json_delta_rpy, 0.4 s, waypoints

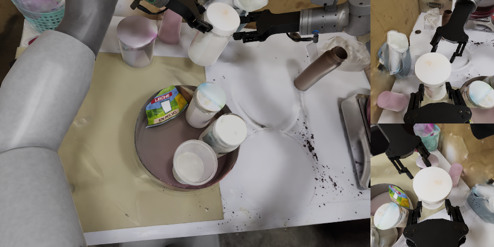R 598 -89 256, 32 76 -57, 92 -40 -2, 53. L 607 11 267, 18 -81 -57, -98 -21 0, 49. Camera 161 197 695, 36 -23 -90, -10 -97 21

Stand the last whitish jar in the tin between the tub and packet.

{"right": {"position": {"x": -100.0, "y": 120.6, "z": 23.6}, "rotation": {"roll": 1.5, "pitch": -1.0, "yaw": -2.9}, "grip": 0.68}, "left": {"position": {"x": -95.4, "y": 102.2, "z": 18.5}, "rotation": {"roll": -0.9, "pitch": -0.2, "yaw": -5.9}, "grip": 0.64}}
